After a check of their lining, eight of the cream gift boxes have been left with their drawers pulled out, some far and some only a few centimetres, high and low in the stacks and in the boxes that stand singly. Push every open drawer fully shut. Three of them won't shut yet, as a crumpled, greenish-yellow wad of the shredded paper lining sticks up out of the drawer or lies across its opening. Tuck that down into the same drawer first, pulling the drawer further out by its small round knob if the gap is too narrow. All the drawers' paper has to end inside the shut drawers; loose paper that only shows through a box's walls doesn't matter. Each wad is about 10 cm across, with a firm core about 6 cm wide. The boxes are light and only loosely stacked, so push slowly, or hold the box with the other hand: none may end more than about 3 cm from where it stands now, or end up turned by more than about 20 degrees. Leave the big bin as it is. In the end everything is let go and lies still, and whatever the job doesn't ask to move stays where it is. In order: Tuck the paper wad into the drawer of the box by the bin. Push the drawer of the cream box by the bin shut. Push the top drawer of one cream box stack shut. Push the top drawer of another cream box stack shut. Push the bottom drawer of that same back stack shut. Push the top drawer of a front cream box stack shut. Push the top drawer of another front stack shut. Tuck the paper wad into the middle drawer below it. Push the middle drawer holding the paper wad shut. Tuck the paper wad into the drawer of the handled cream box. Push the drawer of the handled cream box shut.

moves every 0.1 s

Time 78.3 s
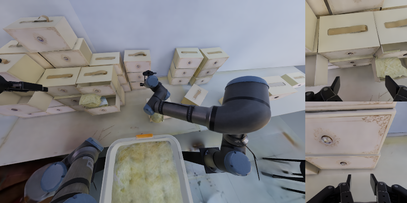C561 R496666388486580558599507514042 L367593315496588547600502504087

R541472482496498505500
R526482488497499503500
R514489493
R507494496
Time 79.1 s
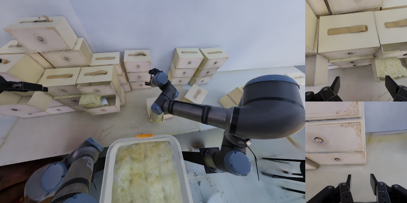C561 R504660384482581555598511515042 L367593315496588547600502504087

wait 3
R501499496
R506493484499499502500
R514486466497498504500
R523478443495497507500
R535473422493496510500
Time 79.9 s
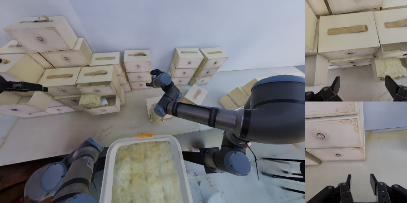C561 R507657377479582553598514516042 L367593315496588547600502504087

R548472402491496512500
R560476387489495513500
R550483410491496510500
R558490404490495510500
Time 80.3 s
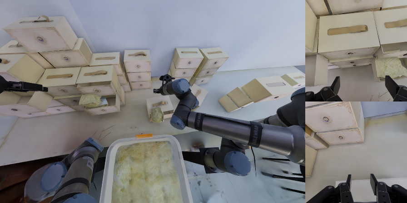C561 R519651353469583546595525518042 L367593315496588547600502504087

R565499400489495511500
R574507391488495512500
R560509414490496509500
R562516414490496509500
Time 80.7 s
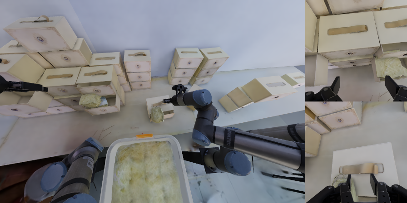C561 R534651330460584537592535519042 L367593315496588547600502504087

R561522420490496508500
R560526423490496508500
R555527432491496507500
R543523447493497505500
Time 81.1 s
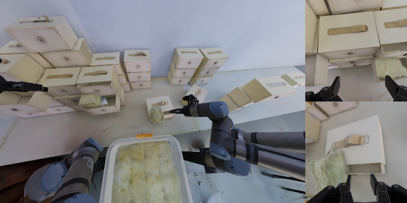C561 R547656311454584530589543519042 L367593315496588547600502504087

R528517465495498503500
R516511480497499502500
R508506490
R503503495
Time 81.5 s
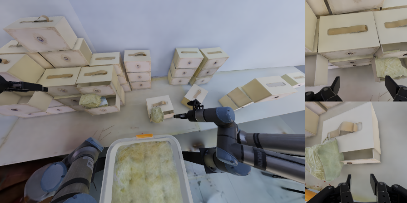C561 R553659304451583526587545518042 L367593315496588547600502504087

R501501498
hold
hold
hold
hold
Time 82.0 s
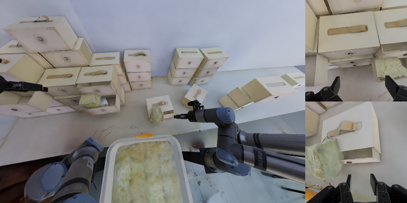C561 R553660304451583526587546518042 L367593315496588547600502504087

L495502497501500500460
L490504495502499500460
L485506493502499500460
L482507491503499500490
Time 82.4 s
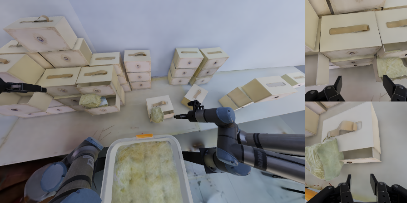C561 R553660304451583526587546518042 L365594314496588548600502505073

L481508490503499500460
L483507491503499500460
L483507491503499500460
L482507491503499500460
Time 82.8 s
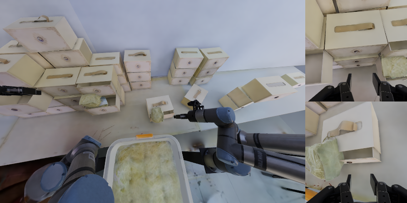C561 R553660304451583526587546518042 L360595312495586550600502506040

L481508491503499500460
L480508490503499500465
L480508490503499500480
L480508490504499500491
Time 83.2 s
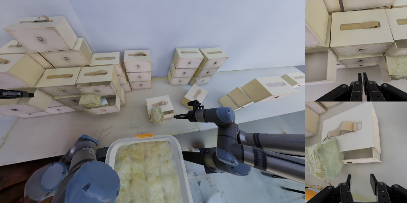C561 R553660304451583526587546518042 L356597310495585552600502506005

L480508489504499500494
L482507491503499500500
L482507491503499500500
L482507491503499500500
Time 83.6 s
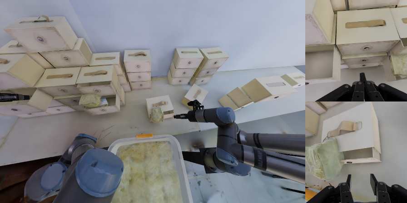C561 R553660304451583526587545518042 L351599308494584555600502507000

L481508490503499500500
L480508490503499500500
L479508490504499500500
L479508490504499501500
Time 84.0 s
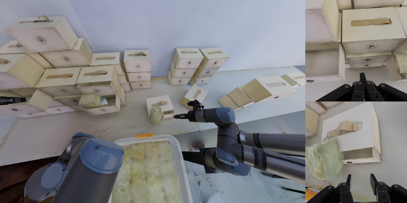C561 R553660304451583526587545518042 L346601306494582557600502508000

L479509490504499501500
L482508491503499501500
L482508491503499500500
L482508492503499500500
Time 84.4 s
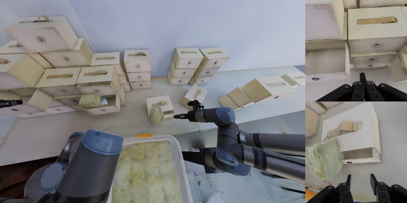C561 R553660304451583526587545518042 L341602303493580559600502509000

L481508492503499500500
L480509492503499500500
L479510492503499500500
L478510492504499500500
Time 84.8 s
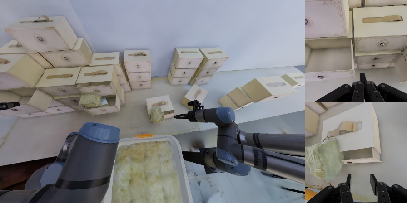C561 R553660304451583526587545518042 L337604302492579561599502510000

L478510491504499500500
L481509492503499500500
L481509493503499500500
L481509494503499500500
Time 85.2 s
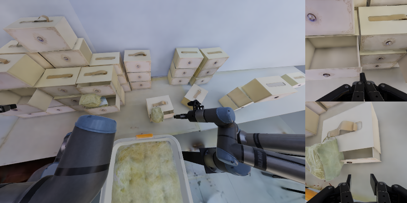C561 R553660304451583526587545518042 L332607300492577563599502511000

L480510494503499500500
L479510494503499500500
L478511494503499500500
L478511494503499500500
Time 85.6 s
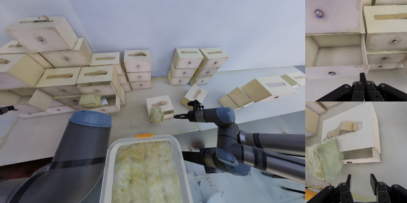C561 R553660304451583526587545518042 L327609299491576565599502512000

L478511494504499500500
L481510495503499500500
L481510496503499500500
L480510496503499500500
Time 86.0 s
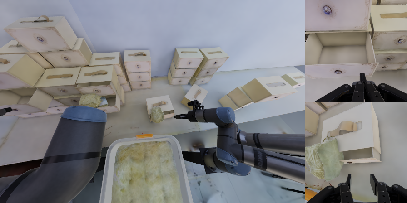C561 R553660304451583526587545518042 L322611297491574567599501513000

L480511496503499500500
L479511496503499500500
L480511496503499500500
L481510497503499500500
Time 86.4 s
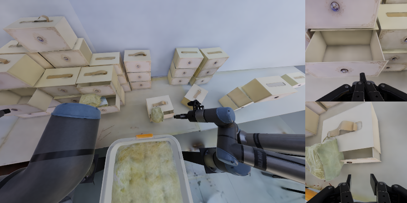C561 R553660304451583526587545518042 L317614297490572568599501513000

L483509497
L485508497
L486508497502499500500
L488507498
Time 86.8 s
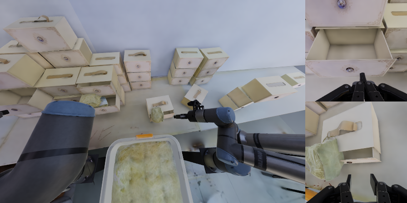C561 R553660304451583526587545518042 L313616296490571570599501514000

L489506498
L490505498502500500500
L491505498
L492505499
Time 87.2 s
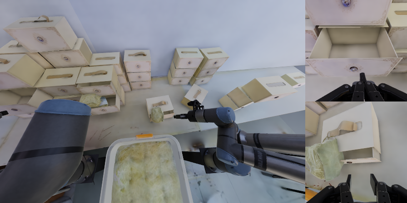C561 R553660304451583526587545518042 L311617296489570570599500514000

L492505499
L493504499501499500500
L493504499
L494503499
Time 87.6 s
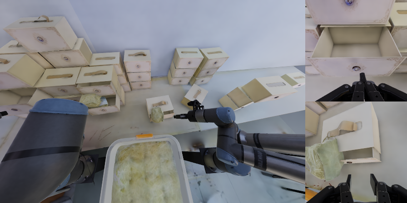C561 R553660304451583526587545518042 L309618295489570571599501515000

L495503499
L495503499501500500500
L496503499
L496503499
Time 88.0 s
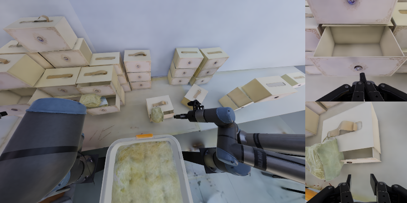C561 R553660304451583526587545518042 L308618295489569571599500515000

L496502499
L496502499
L496502499501500500500
L496502499
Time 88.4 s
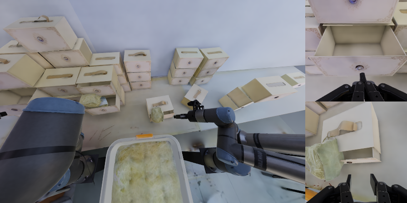C561 R553660304451583526587545518042 L307619295489569572599500515000

L496502499
L496503500
L496503500
L497502500
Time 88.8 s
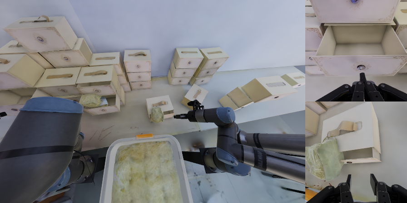C561 R553660304451583526587545518042 L306619295489569572599500515000

L498501500
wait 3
L499500506
L498500512
L497500518
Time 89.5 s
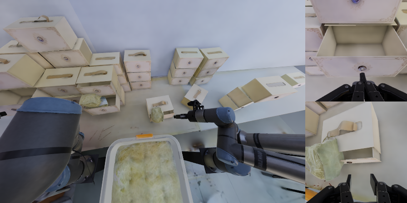C561 R553660304451583526587545518042 L306619296489569572599500515000

L497500521501499500500
L498500518
L498500519
L497500520
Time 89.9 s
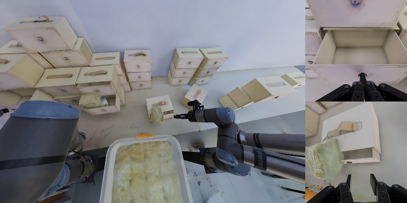C561 R553660304451583526587545518042 L305619301488568572599500516000

L497500522
L496500523
L496501523
L496501524
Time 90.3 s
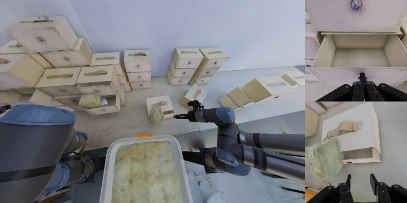C561 R553660304451583526587545518042 L304619306488568572599500516000

L496501524
L496500524
L496500524
L496499524
